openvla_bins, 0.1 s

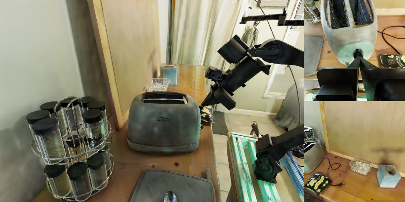R 187 10 553, -61 63 49, 26 -42 87, 0. Camera 418, -2 -90 -44

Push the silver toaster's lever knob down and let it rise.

131 119 124 128 128 128 119
